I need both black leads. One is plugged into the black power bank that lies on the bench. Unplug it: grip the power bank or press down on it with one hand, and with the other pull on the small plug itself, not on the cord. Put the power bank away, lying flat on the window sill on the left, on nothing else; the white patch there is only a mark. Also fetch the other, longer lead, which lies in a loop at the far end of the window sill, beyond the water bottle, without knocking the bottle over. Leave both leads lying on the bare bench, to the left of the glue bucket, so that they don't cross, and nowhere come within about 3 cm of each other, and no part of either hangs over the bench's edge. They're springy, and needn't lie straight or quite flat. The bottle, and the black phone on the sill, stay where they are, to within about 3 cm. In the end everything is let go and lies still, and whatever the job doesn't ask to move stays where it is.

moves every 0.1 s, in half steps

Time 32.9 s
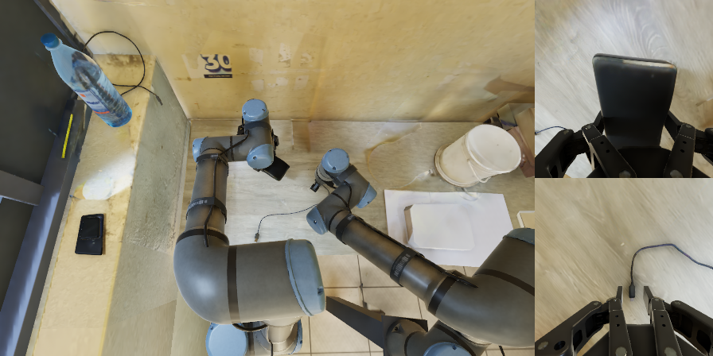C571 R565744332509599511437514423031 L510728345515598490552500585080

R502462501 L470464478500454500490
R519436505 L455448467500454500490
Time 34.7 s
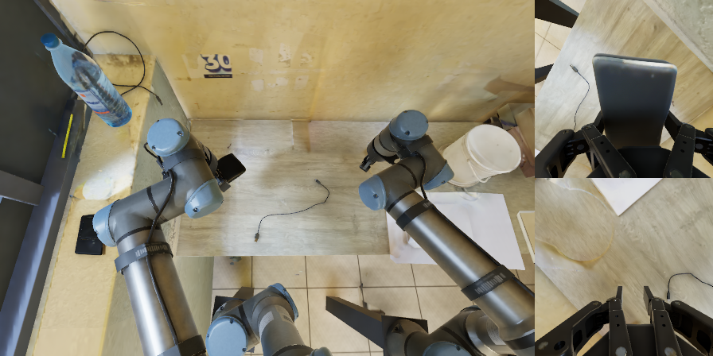C571 R599702338509599511437514423031 L468682314513598511433500575080

R548452509 L441440468500454500490
R548454509 L439440474500454500490
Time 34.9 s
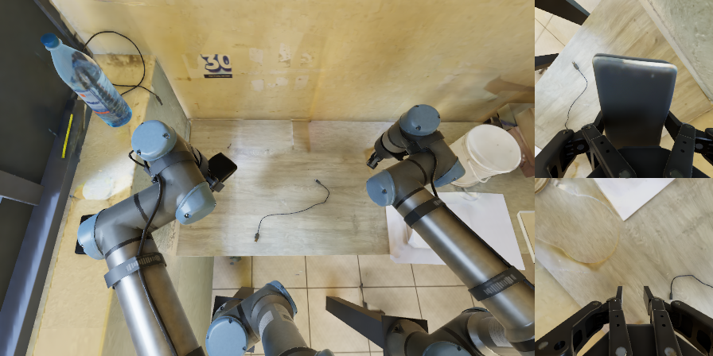C571 R604698338509599511437514423031 L463676311512598513423501564080

R548454509 L437440475502456501490
R548452509 L433442480502454501490
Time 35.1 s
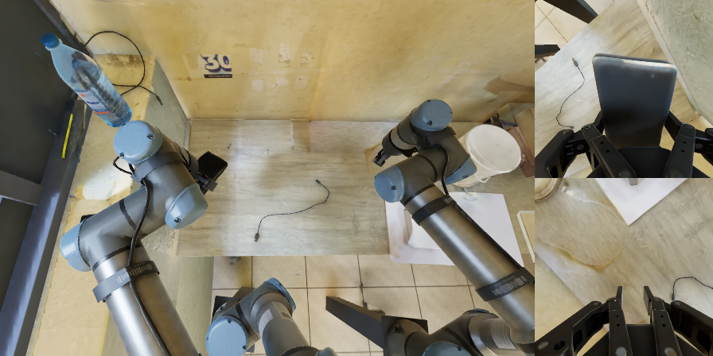C571 R608694339509599511437514423031 L457671309510598515415500553080

R548452509 L432444482500456500490
R546452508 L430446487500454500490
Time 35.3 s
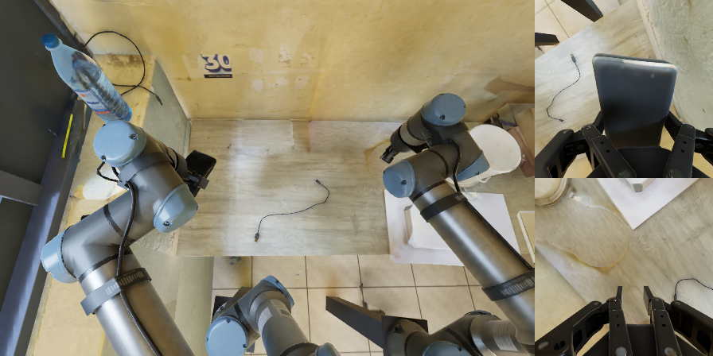C571 R612690340509599511437514423031 L451666308507598516408500540080

R546452508 L428446489500456500490
R548452509 L426450492500454500490
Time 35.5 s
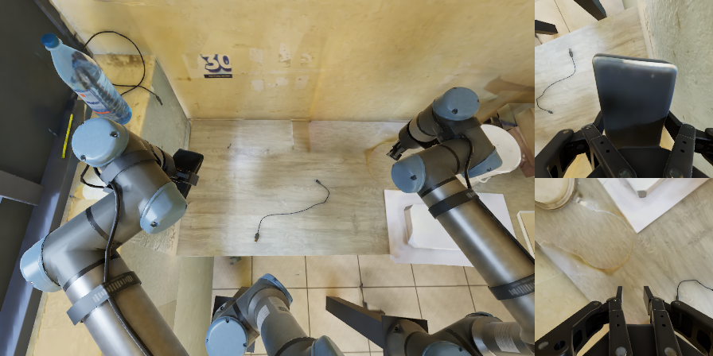C571 R616685340509599511437514423031 L445661307505598517404500527080

R549452507 L425448494500456500490
R548454509 L426452499500458500490
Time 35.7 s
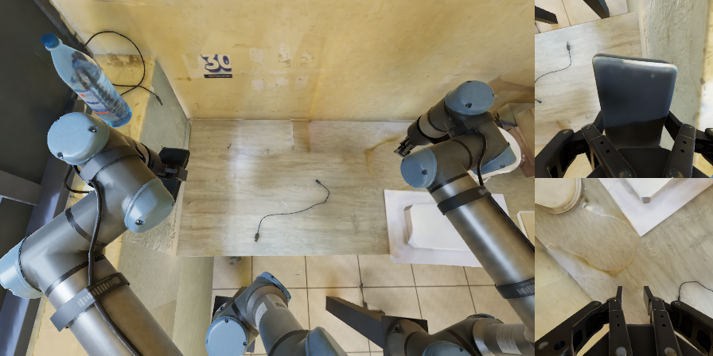C571 R620681341509599511437514423031 L438657306503598518401500513080

R548452509 L424452498499460502490
R550452509 L423452500500476500490
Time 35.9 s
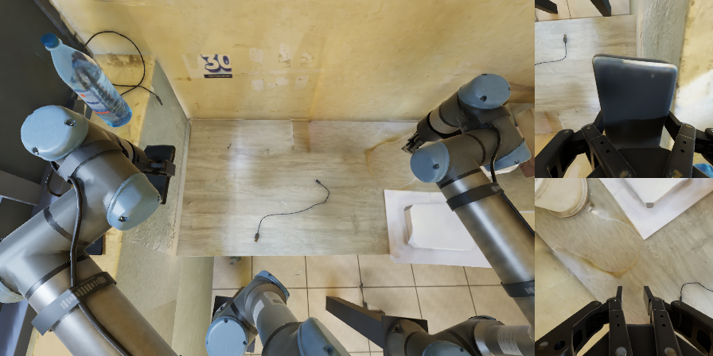C571 R625677342509599511437514423031 L432653306500598518400500501080

R550452508 L422448499500488500490
R542460507 L432456501
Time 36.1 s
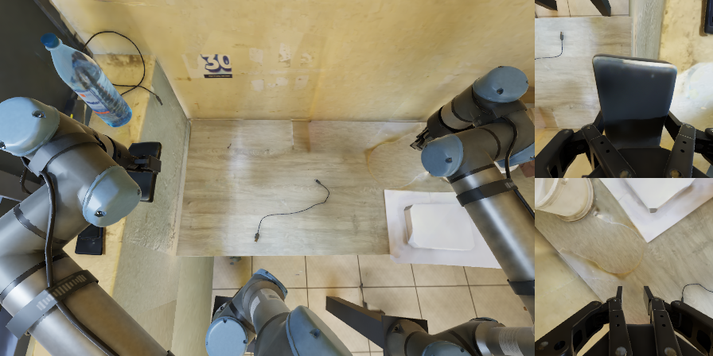C571 R629672343509599511437514424031 L425648306500598518400500499080

R534468506 L447466500
R518484504 L472484501
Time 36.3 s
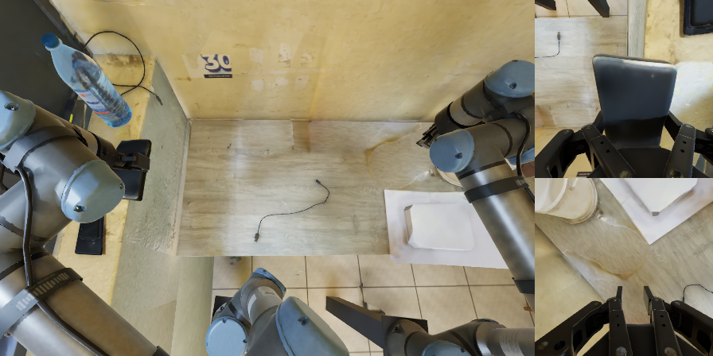C571 R632670343509599511437514424031 L421645306500598518400500498080

R508496503 L487492502
hold
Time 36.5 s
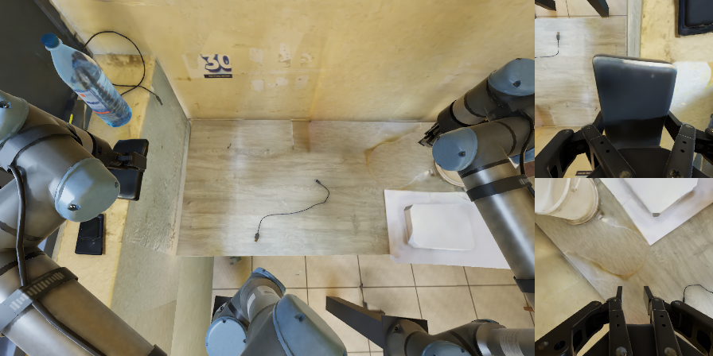C571 R632669343509599511437514424031 L420645306500598518400500499080

hold
hold
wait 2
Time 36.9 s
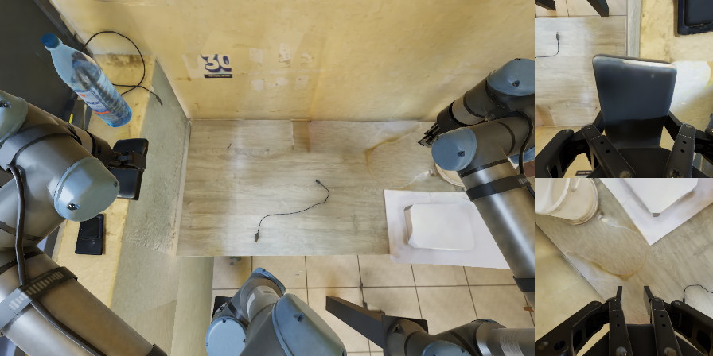C571 R632669343509599511437514424031 L420645306500598518400500499080

hold
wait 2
L457522512
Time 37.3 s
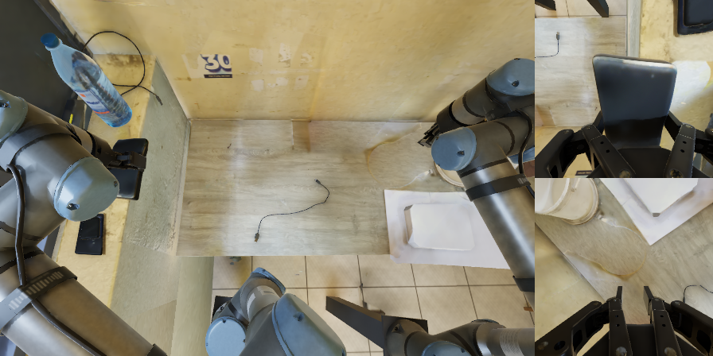C571 R632670343509599511437514424031 L419645306500598518400500499080

L377566528
L342588532
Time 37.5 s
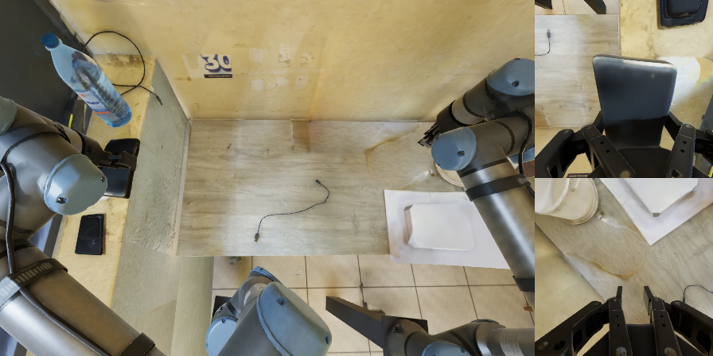C571 R632670343509599511437514423031 L407651309500598518400500499080

L393562519
L468518506
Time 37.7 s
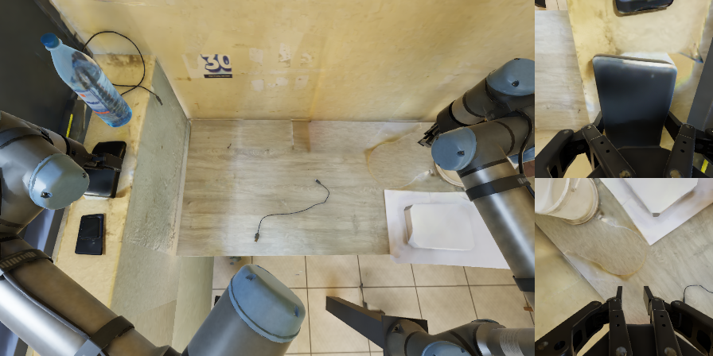C571 R632670343509599511437514423031 L399657310500598518400500499080

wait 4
L502500501
L500504500
L500506500
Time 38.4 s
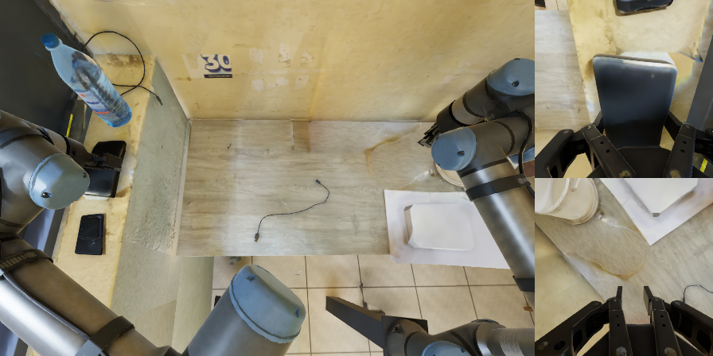C571 R632670343509599511437514423031 L399657310500598518400500499080

L500506500
L500506500
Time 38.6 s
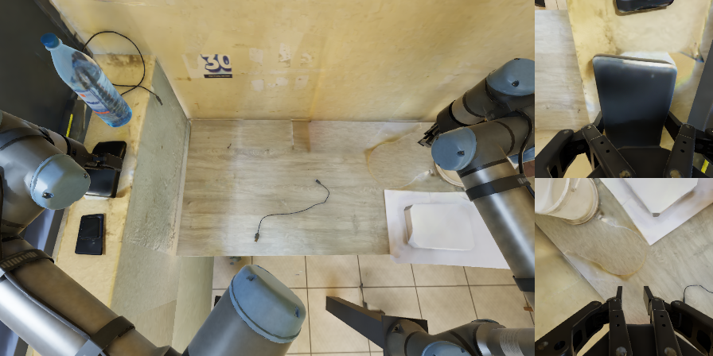C571 R632670343509599511437514423031 L399657310500598518400500499080

L500508500
L500508500
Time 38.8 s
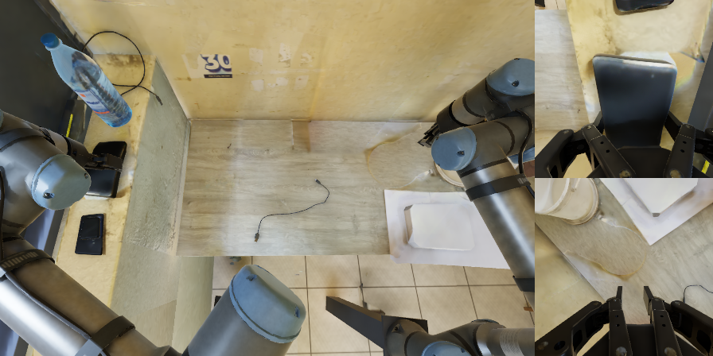C571 R632670343509599511437514423031 L399657310500598518400500499080

L500506500
L500506500
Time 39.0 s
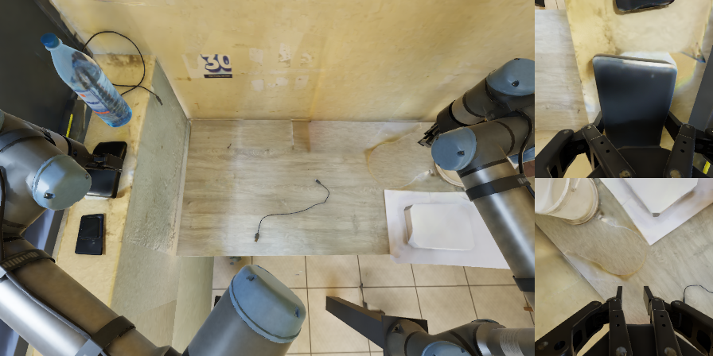C571 R632670343509599511437514423031 L399658310500598518400500499080

L500508500
L500508500
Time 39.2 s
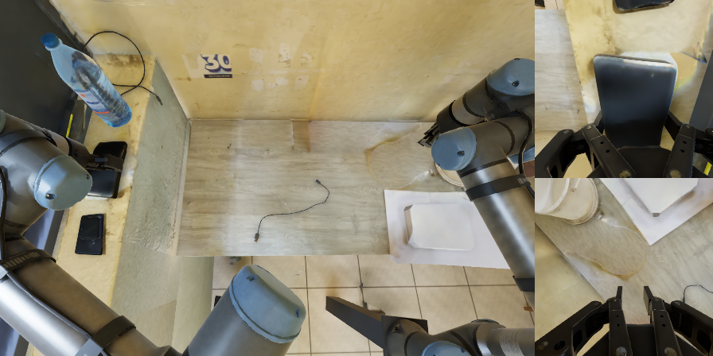C571 R632670343509599511437514423031 L399658310500598518400500499080

L502506501
L502506501
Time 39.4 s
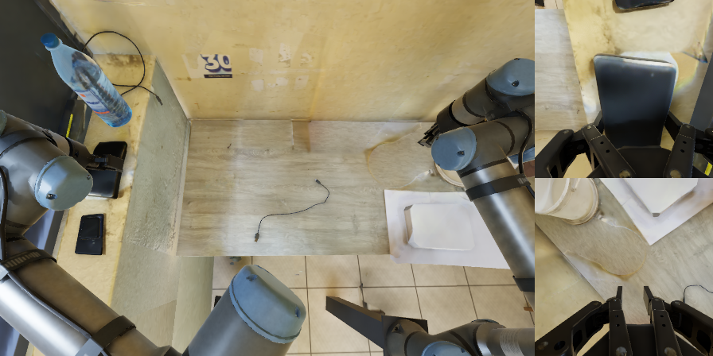C571 R632670343509599511437514423031 L399659310500598518400500499080

L502508501
L500500500
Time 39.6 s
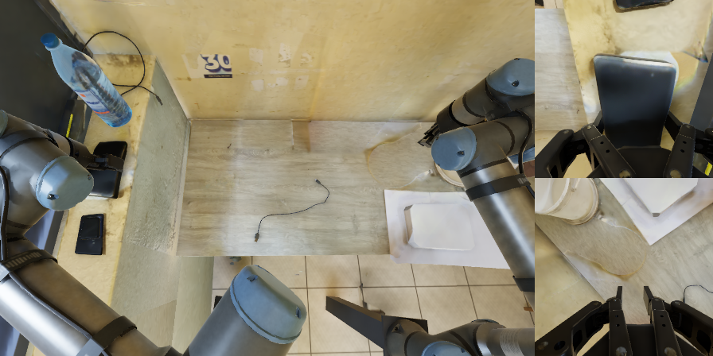C571 R632670343509599511437514423031 L399659311499598518400499499080

hold
L500498500
